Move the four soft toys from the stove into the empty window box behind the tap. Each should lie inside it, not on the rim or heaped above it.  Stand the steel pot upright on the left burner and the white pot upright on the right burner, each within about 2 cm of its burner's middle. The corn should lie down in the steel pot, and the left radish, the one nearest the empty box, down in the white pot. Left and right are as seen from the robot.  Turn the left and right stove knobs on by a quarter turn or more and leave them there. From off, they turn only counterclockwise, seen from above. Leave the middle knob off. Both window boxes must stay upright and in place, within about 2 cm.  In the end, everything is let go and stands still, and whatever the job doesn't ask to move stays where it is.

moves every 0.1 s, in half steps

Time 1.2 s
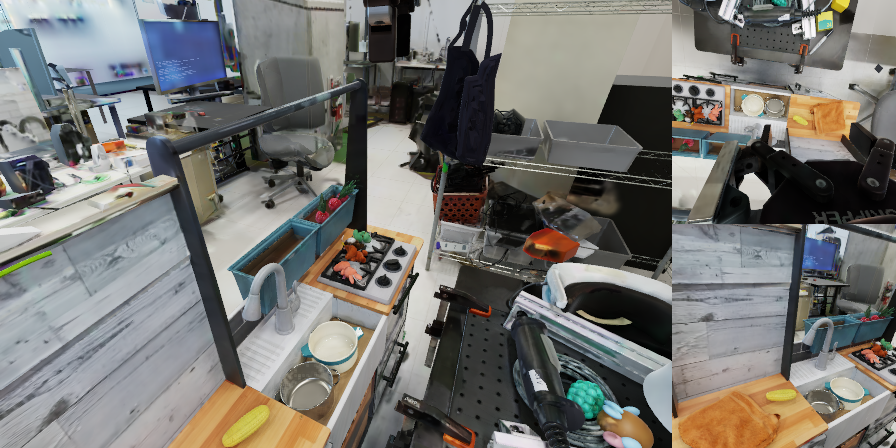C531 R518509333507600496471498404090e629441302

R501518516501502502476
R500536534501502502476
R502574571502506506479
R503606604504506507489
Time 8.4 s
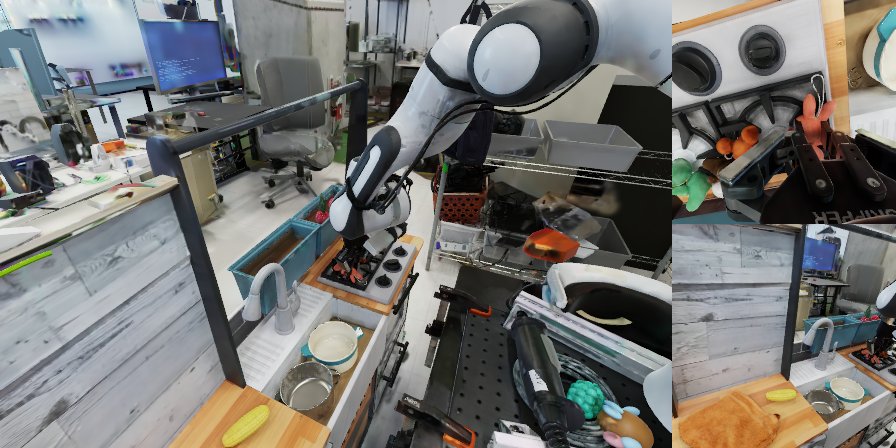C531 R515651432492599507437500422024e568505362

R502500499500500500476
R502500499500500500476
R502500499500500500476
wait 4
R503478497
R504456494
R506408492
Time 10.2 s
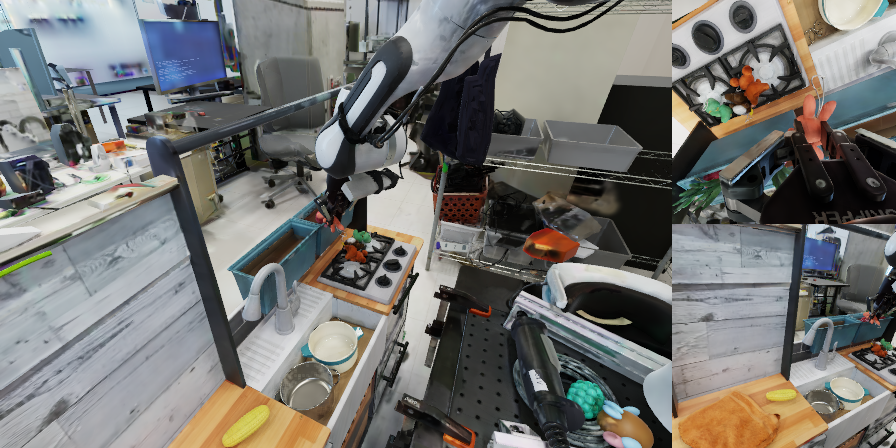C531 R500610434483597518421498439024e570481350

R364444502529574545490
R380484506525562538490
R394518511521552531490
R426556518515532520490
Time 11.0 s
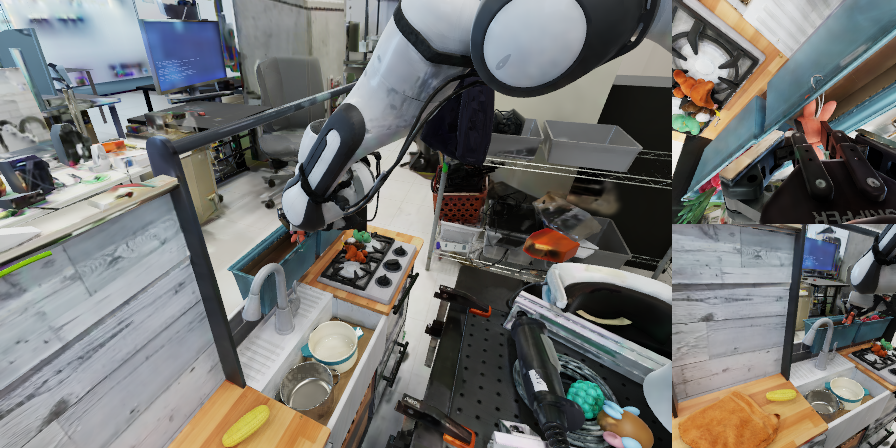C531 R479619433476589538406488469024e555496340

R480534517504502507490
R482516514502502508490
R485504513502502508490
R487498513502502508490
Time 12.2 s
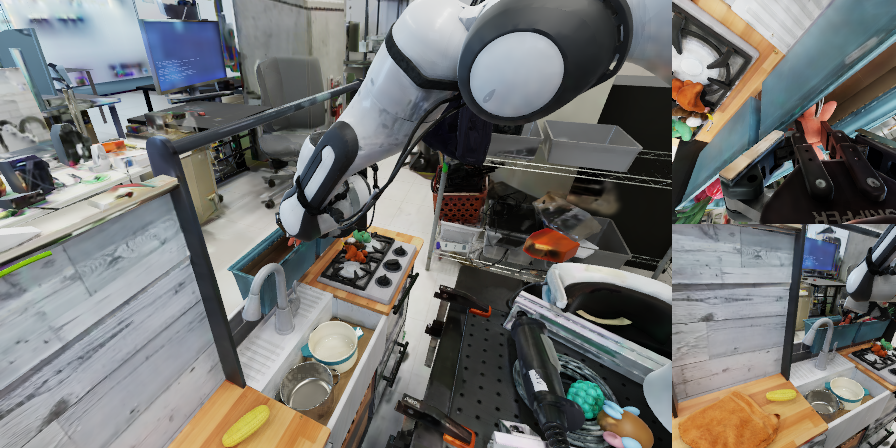C531 R477622435474588540406485470024e554501341

hold
hold
hold
R501500497500498500514
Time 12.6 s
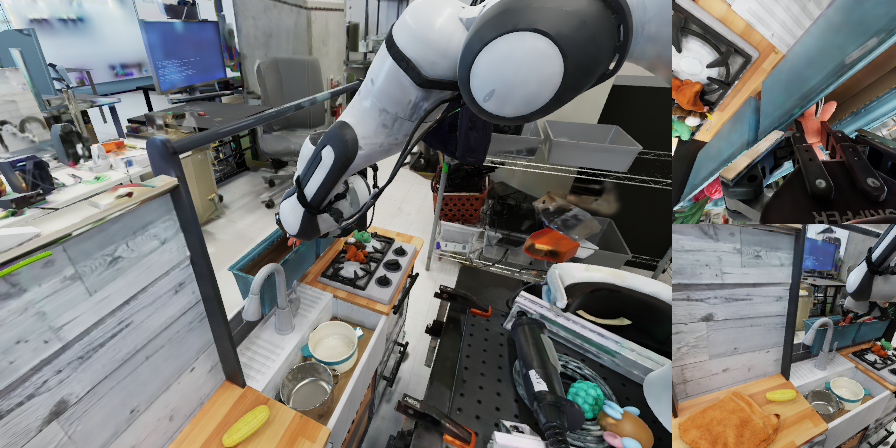C531 R477622435474588540406486469024e554501341

R501500497500500500513
R502500499500500500513
R502498499500500500506
hold
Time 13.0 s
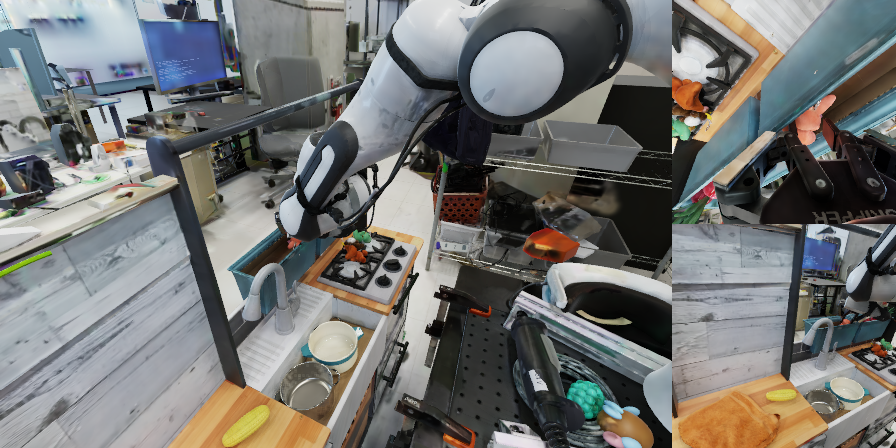C531 R477622435473588540406486469037e554501341

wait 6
R507480496
R515460493
R535426491498500501527
R557398488497500499527
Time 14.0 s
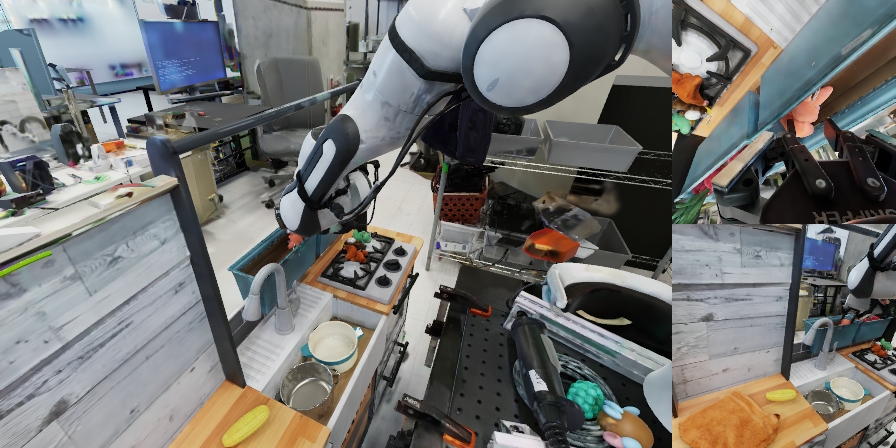C531 R477617436472587541406485469045e556498341

R602412502497500499523
R640438517495500497514
R664484531
R669518541
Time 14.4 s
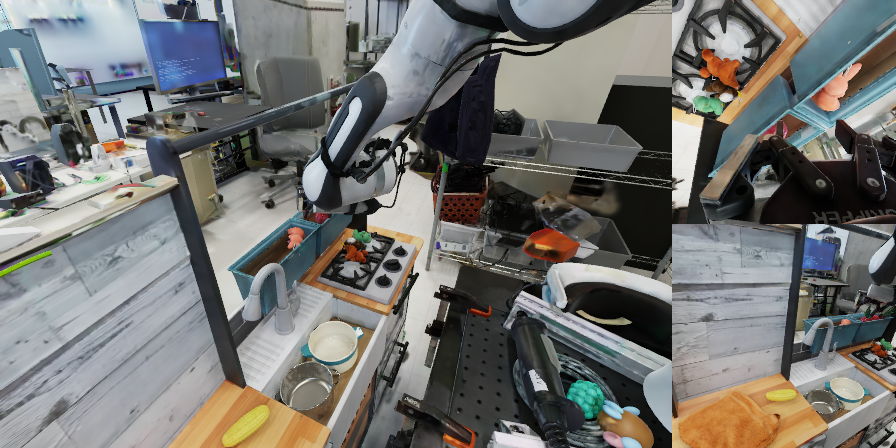C531 R491609440472587541406485469064e562487345

R640534536495480491500
R605538526495460485500
R571532517493438477500
R554528516491426473500
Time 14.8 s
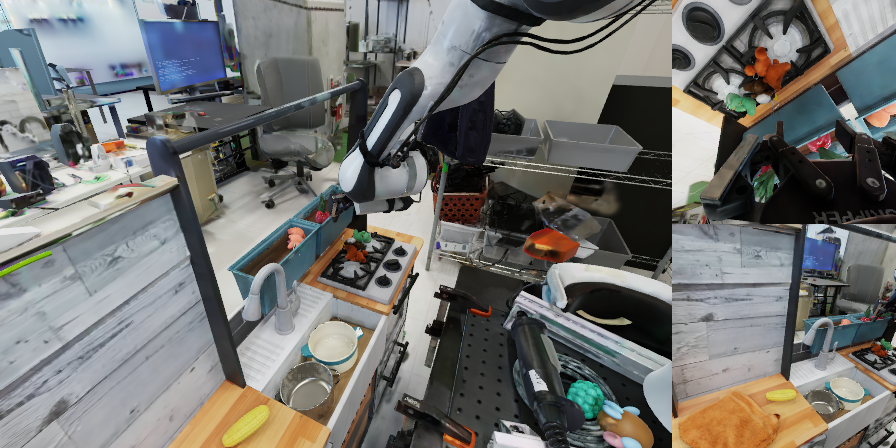C531 R509616447472589535411490456064e575485359

R549530514488418470500
R546532519488416470500
R542536526490420470500
R539544529491424471500
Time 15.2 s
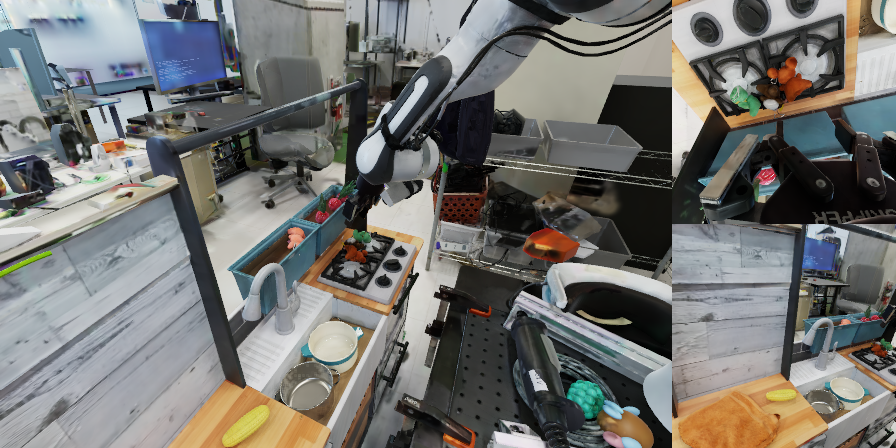C531 R518619449474595518440499420064e587485369

R530546526493440477500
R520546521494454481500
R511538515496474487500
R505530509497486490500
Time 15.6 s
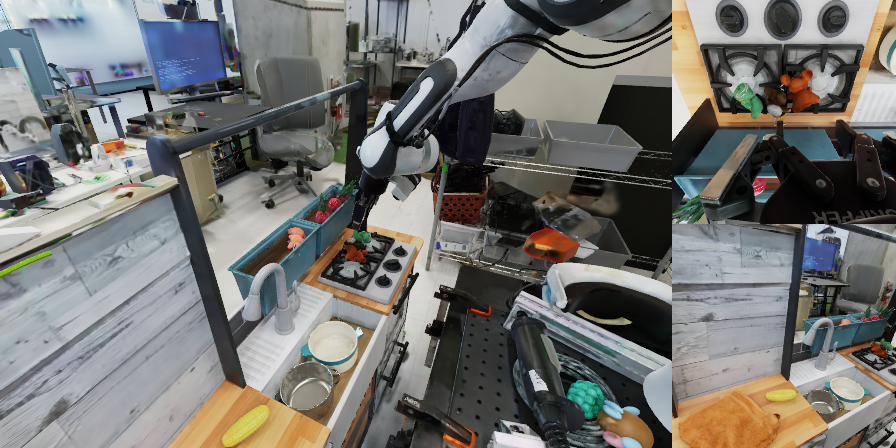C531 R520622452478597511459501409064e590489372

R502522508498494494500
R504518505498498494500
R508516506498500494500
R509516508498500494500
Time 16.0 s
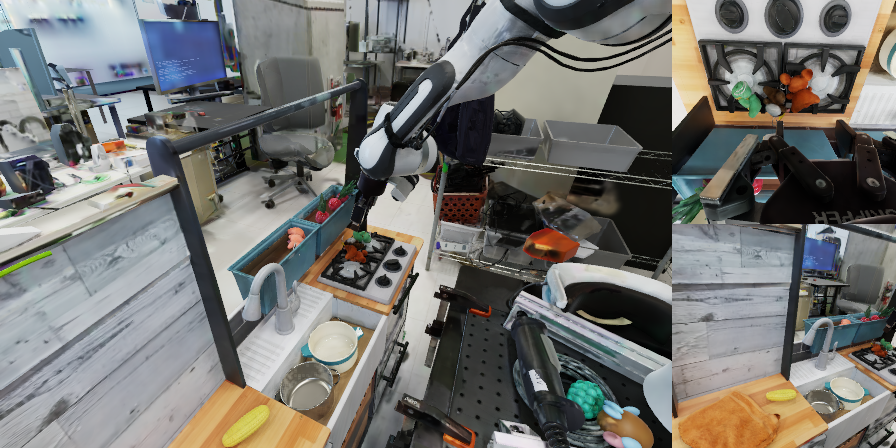C531 R520623452478597510461501408064e590490373

R509516508
R508512506
R506508504
R503502503
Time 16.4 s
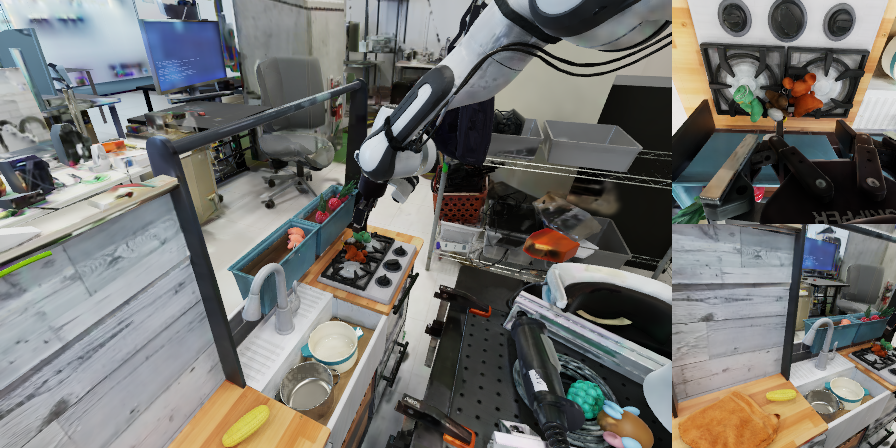C531 R521625452480597509462501408064e590492374

hold
R499496498
R499496498
R501498496
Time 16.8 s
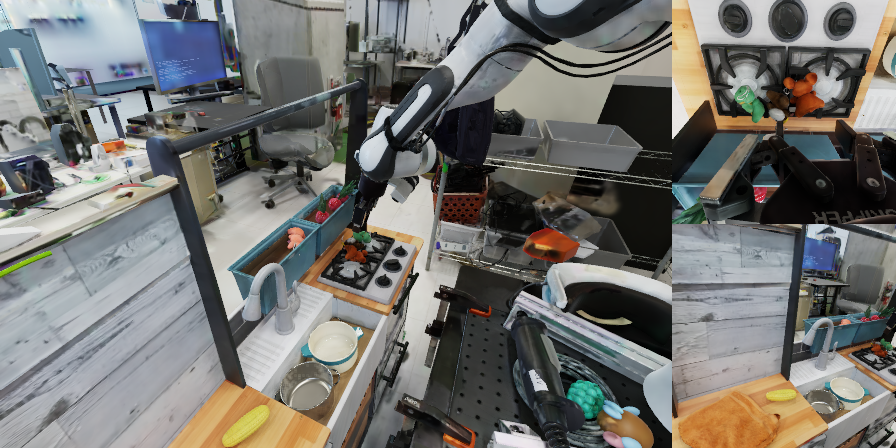C531 R521625453480597510461501408064e590492374

R501498496
R507516496499504498500
R515536493497510499500
R521564493497516499500
R523586493498520501500
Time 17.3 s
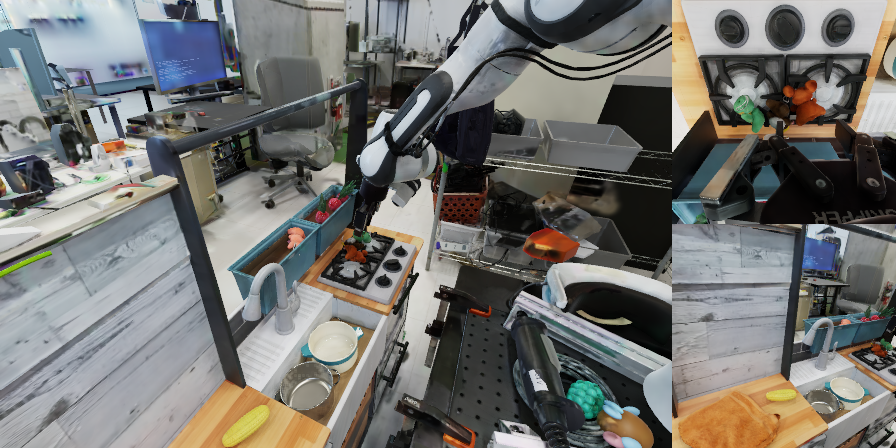C531 R523630452482598509456500410064e589494374

R515592499501518502500
R504592505501514504500
R491580511504508505500
R482570516504506505500
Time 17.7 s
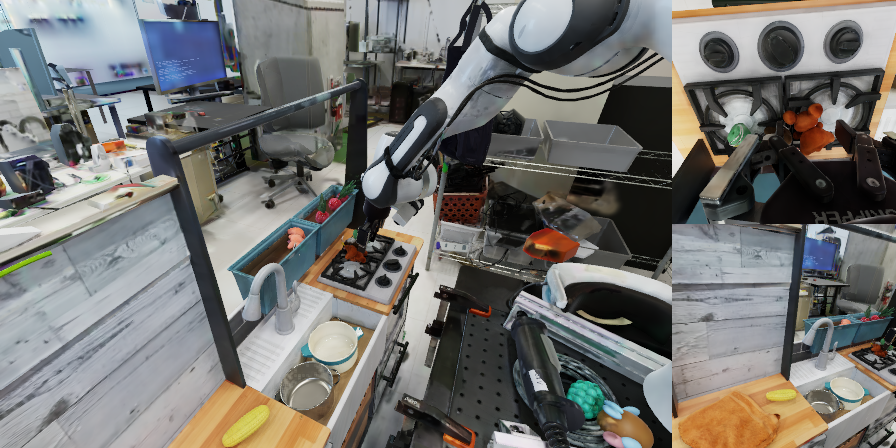C531 R526641450484598508452499412064e588501376

R479556520504504505500
R479548520504504505500
R483536518504504505500
R487528517504504505500
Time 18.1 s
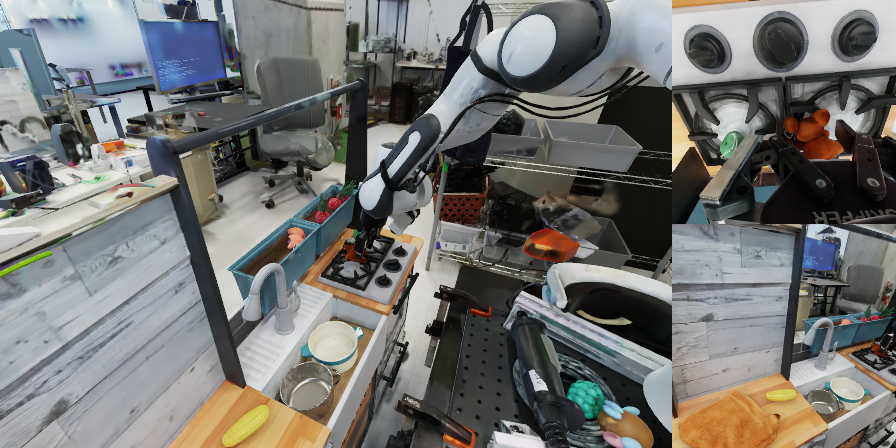C531 R525648451484598508451499413064e586508377

R488518514504502505500
R489510512504502505500
R490506509504502505500
R492504509
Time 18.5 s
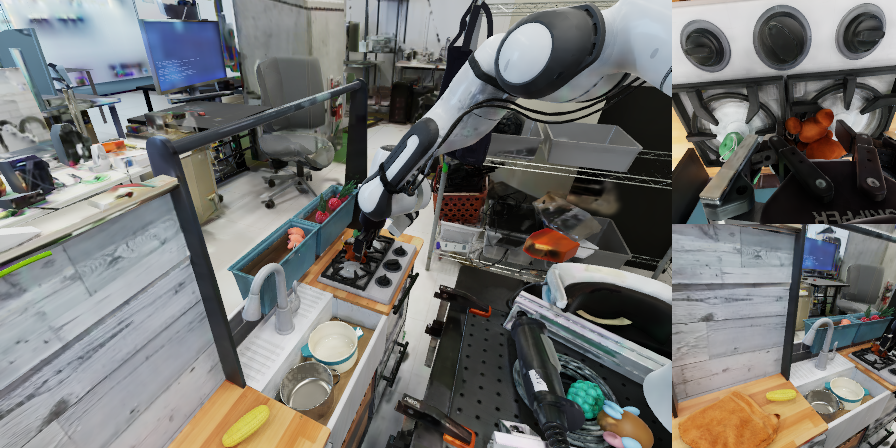C531 R524650452483598509451500413064e586510377

R494504506
R494506506
R496506506
R497506503
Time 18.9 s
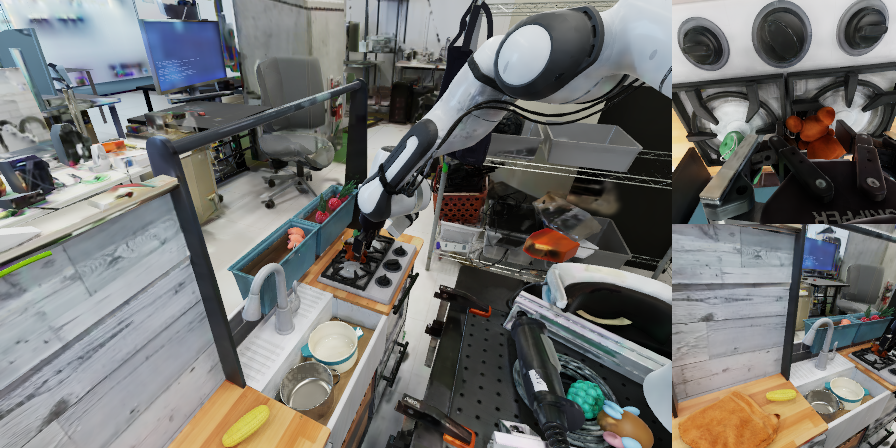C531 R523650452482598510450500414064e586510377

R499502503
hold
hold
hold
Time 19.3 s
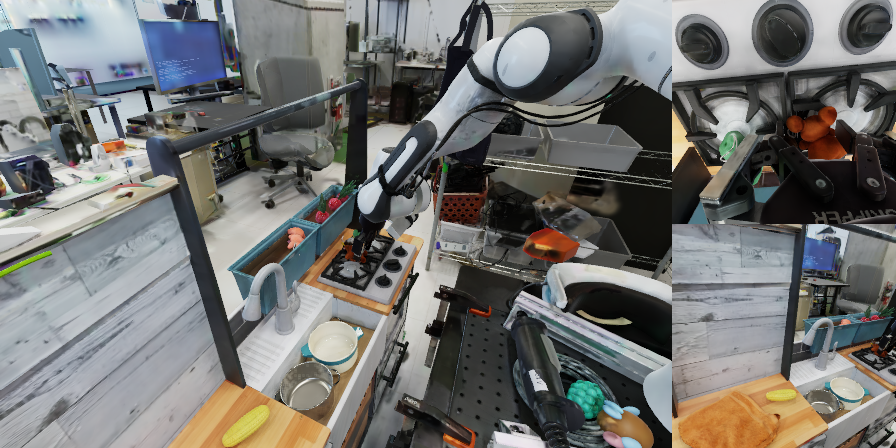C531 R523651453481598510450500414064e586511377

hold
R501500497500500500460
R501500497500500500460
R501500497500500500460
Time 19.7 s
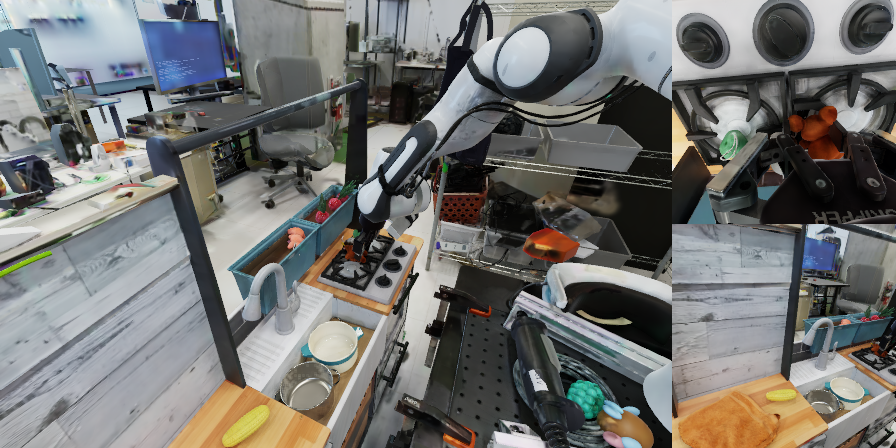C531 R523651453481598511450500413045e585511377

R501500497500500500460
R502500499500500500460
R504500501500500500470
R509500503499502498479
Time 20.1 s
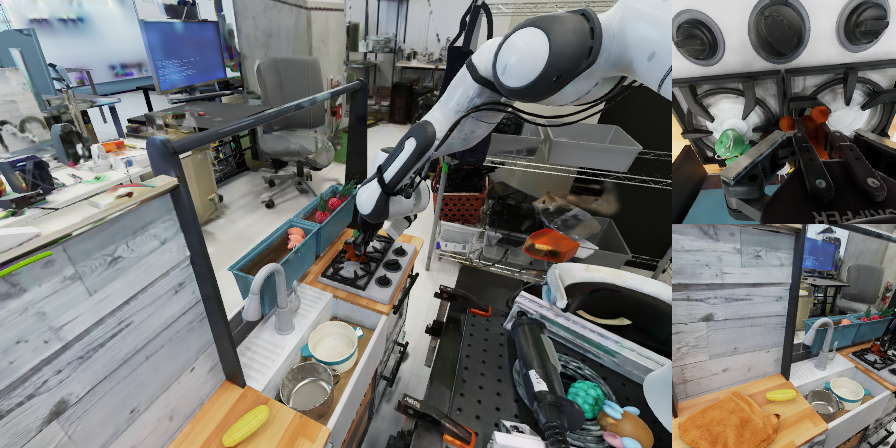C531 R522651452481598510450500413021e585510377

R509500503499502498479
R509500503499502498479
R509500503
R508500504
R508500504
R508500504
R508476499
R507454496
R506406487
R506364479
R494332462
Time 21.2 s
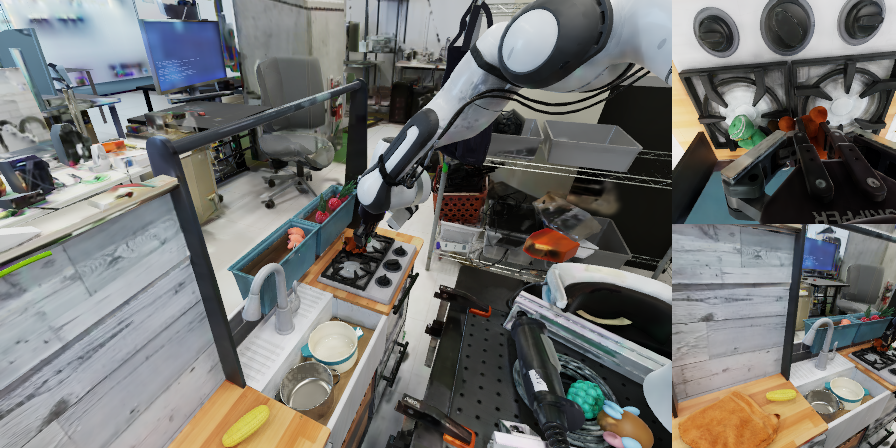C531 R522641455481597513450502413020e586504375

R484318440
R458328411495508504490
R433344392496516508490
R402380374498524513490
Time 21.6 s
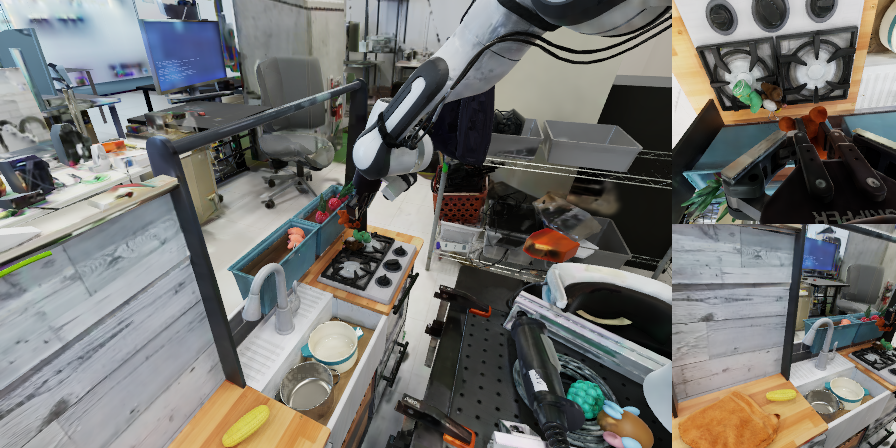C531 R517620452479597515448502415020e586488370

R380408371504530518490
R367436375507532521490
R362454381509534522490
R363464389509534522490
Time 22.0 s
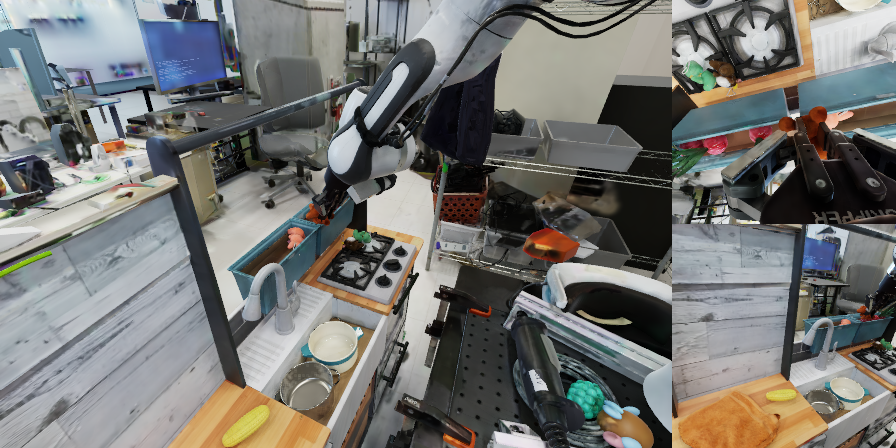C531 R493608434470593523435498424020e577480356

R363466397509534522490
R381492413508528518490
R397520429505524515490
R430560453503516510490
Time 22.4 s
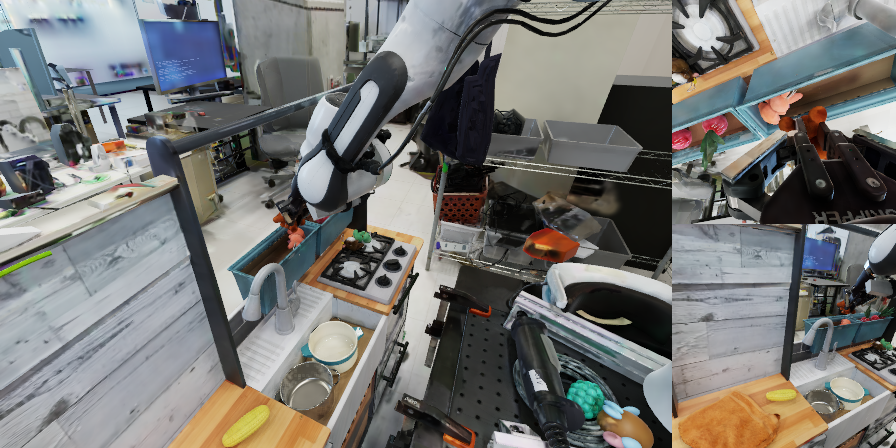C531 R476605421466589531426495433019e566481345

R453588478502510506490
R469594495501506504490
R473588502
R475566500
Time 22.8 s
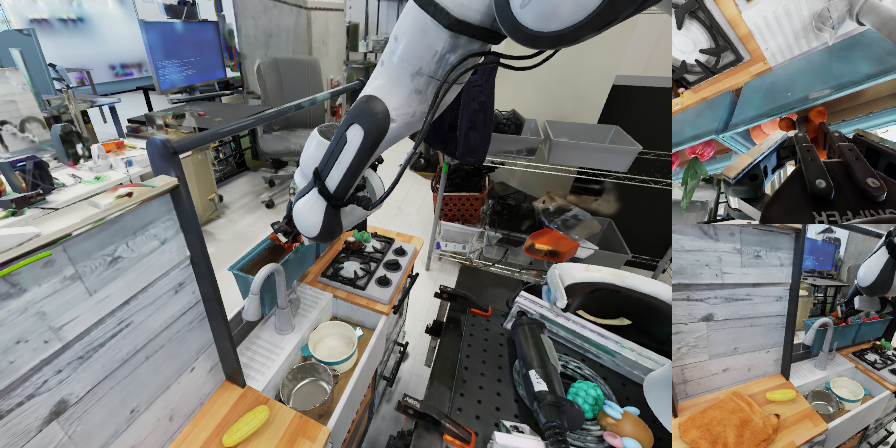C531 R474616420466588533424495435019e560489343

R471548495
R472526492
R474514492
R478508490
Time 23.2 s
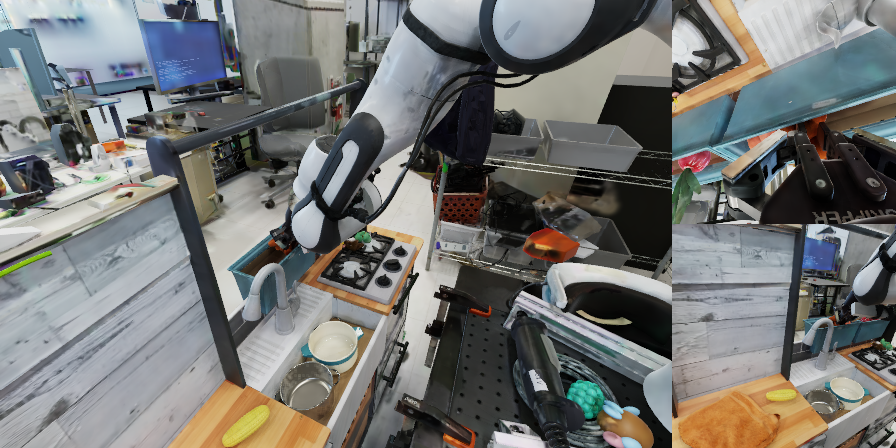C531 R473621421466588534424495435019e558494344

R481506487
R483508487
R485508486
R485508486
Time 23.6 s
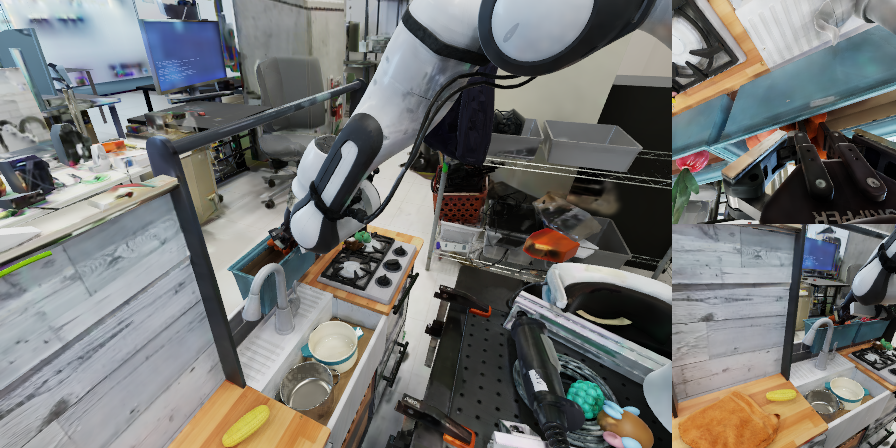C531 R472621420465587534423495436019e558495344

R487508487
R491504492
R497502497
hold
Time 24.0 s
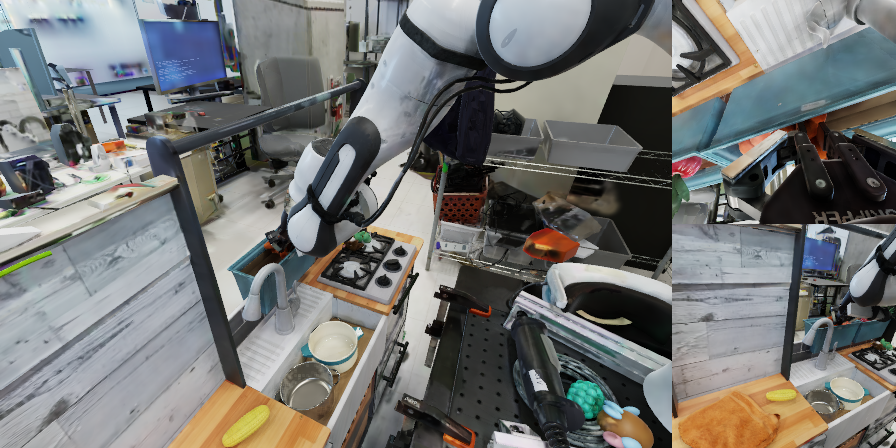C531 R471622419465587533423493436019e558496344

hold
hold
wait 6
R502498499499500498517
R502498499499498498517
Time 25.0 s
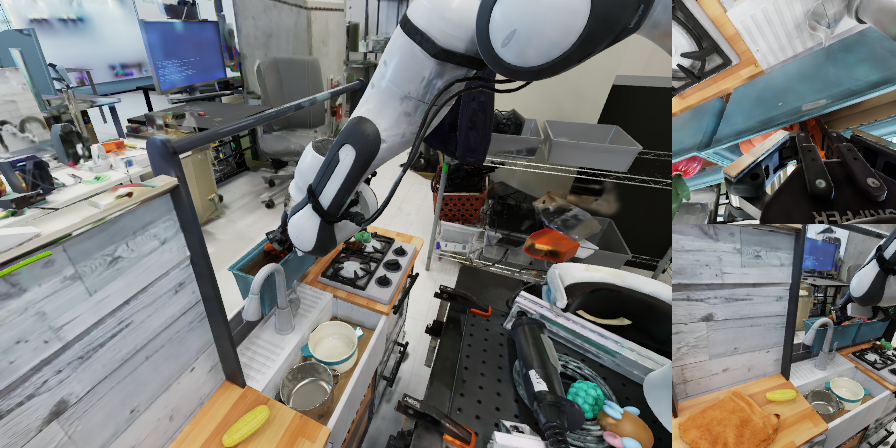C531 R471622419465587533423493436020e558496344

R502498499499498498520
R502498499499498498510
hold
hold
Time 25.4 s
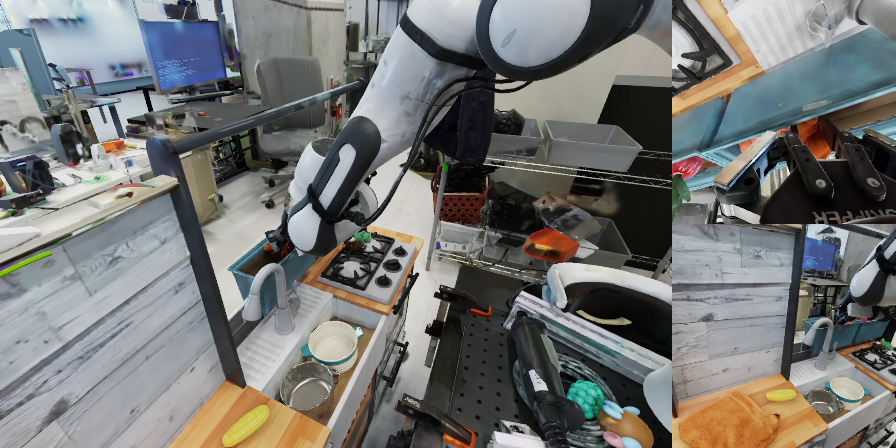C531 R471622419465588533423494436036e558496344

hold
hold
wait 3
R507480496
R512462492
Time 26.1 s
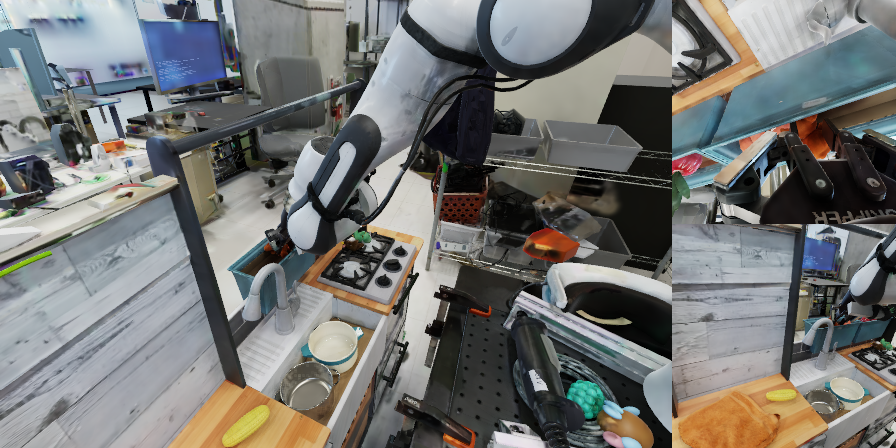C531 R470621420465588533424494436036e558494344

R529430493
R549402490
R586412518497500499521
R618432546497500499521
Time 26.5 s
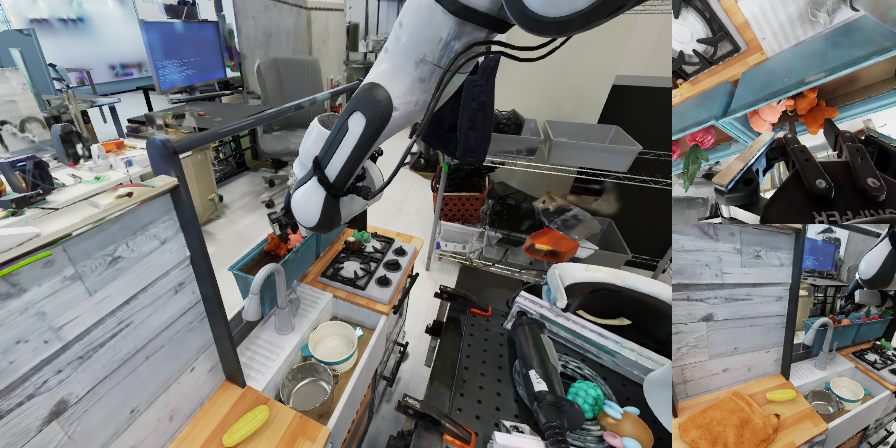C531 R475610422464587534424493436044e563486345

R638468575497500499518
R646496593499500498508
R640514599
R628520601
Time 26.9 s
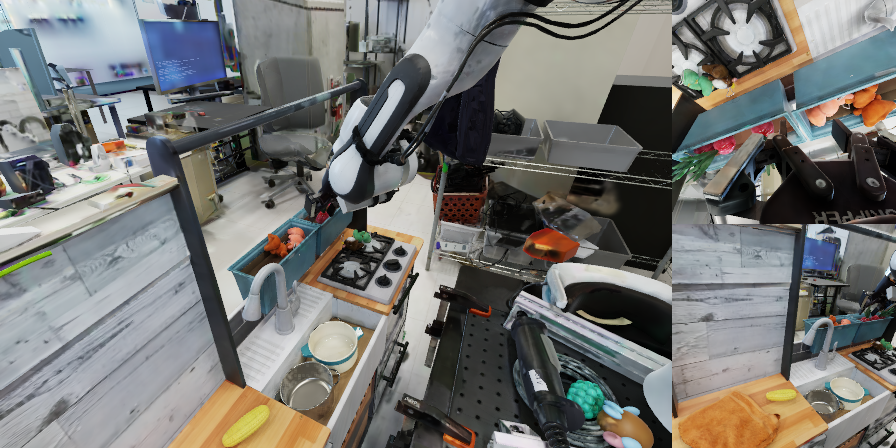C531 R493608436466588532423494436057e574480355

R611526600503492501500
R599532602503488501500
R582542597502464493500
R570552597502444487500
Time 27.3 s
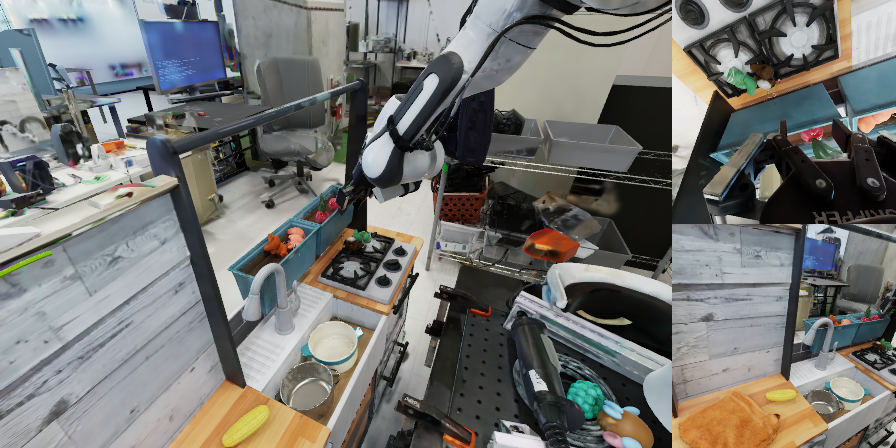C531 R512610450466589530428496431057e588481367

R554558600503430482500
R546562607503424482500
R534564603501428485500
R523566596502434487500
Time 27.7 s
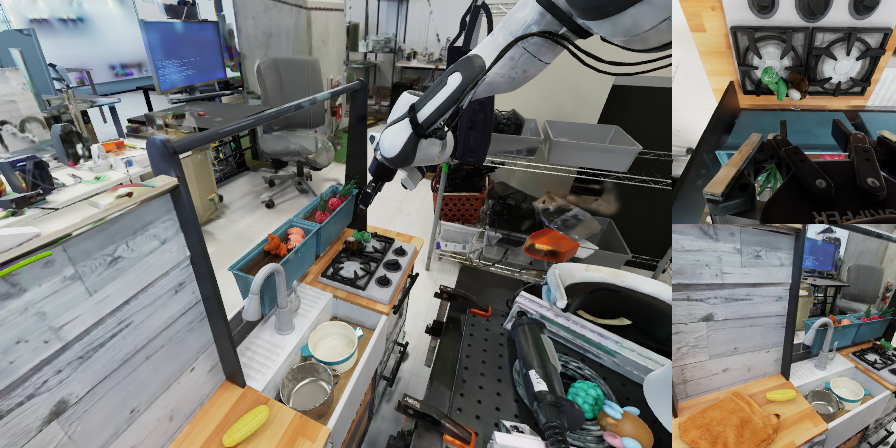C531 R525616464470594516463503407057e603491379

R512564582503444489500
R504560570501454491500
R495552554503466495500
R491542543501476497500
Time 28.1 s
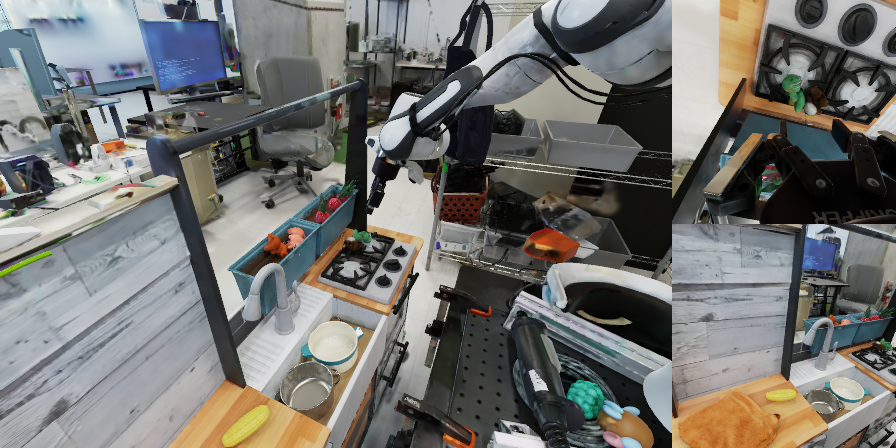C531 R529621473473596509486505401057e606502383

R487534532503486501500
R486528521501494502500
R486524515
R486522509
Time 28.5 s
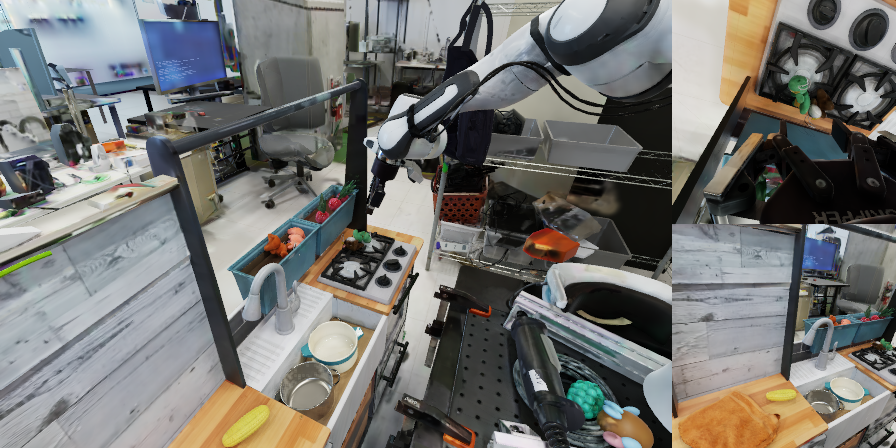C531 R529622475473596507491505401057e606506384

R488522508
R487522506
R489520506
R491514505
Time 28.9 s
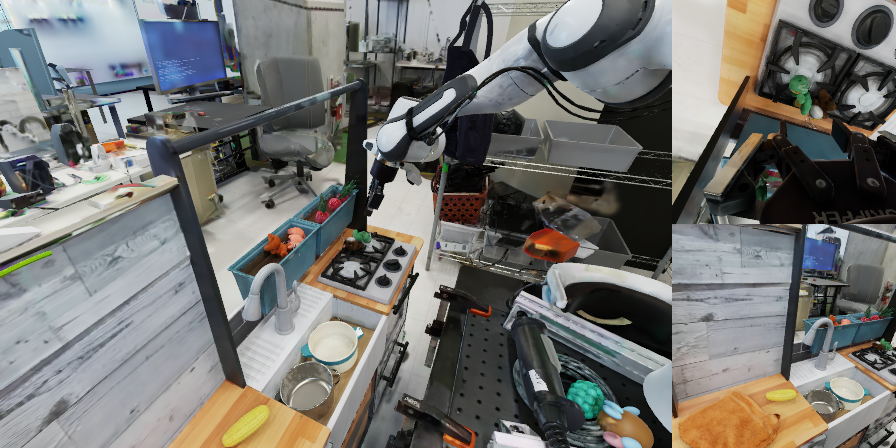C531 R528624475473596507491505401057e605508384

R493506504
R497500503
R499496503
R503496501
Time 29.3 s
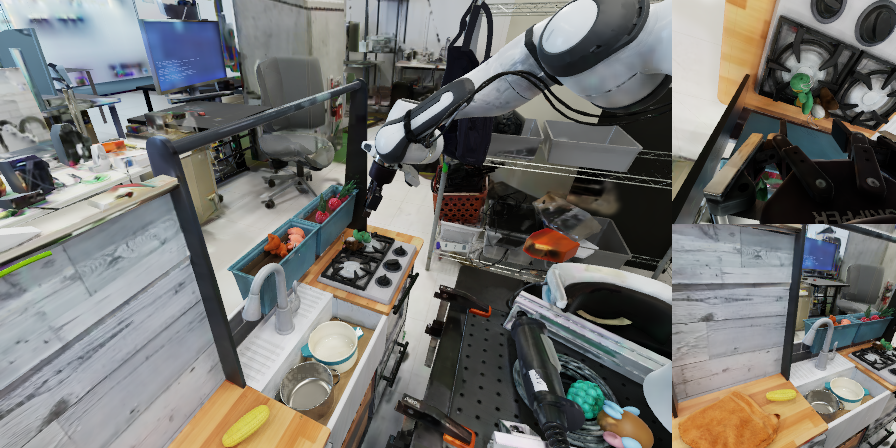C531 R527625476472596507491505401057e605509385

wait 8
R501498496
R501498496
R501498496
R501498496
R501498496
R501496497
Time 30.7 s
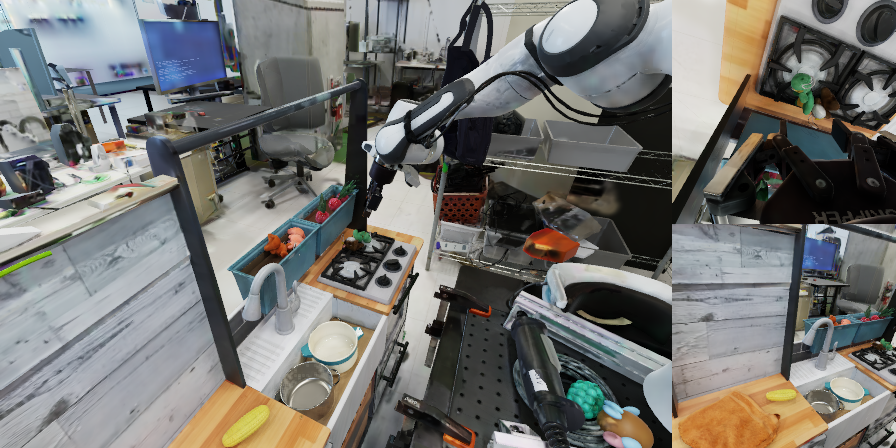C531 R527625476472596508490505401057e605509385

R501496497
R502496499
hold
hold
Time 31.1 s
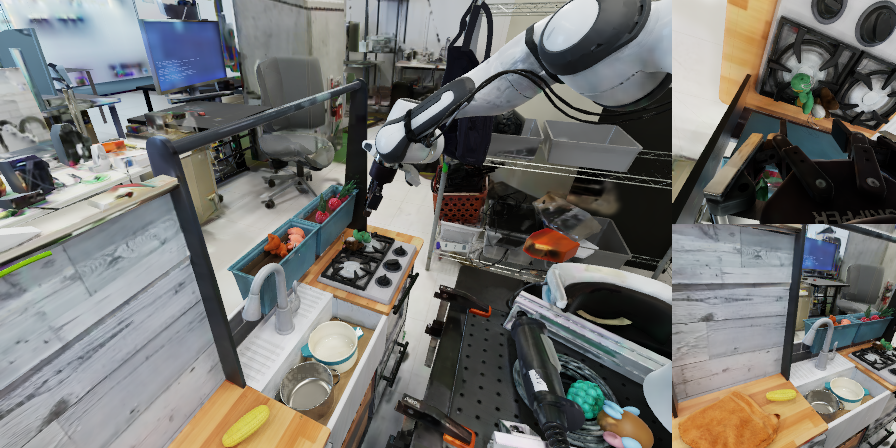C531 R527625476472596508490506401057e605509384

hold
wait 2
R506520498507500496493
R513538496514500491493
R520564496523502482495
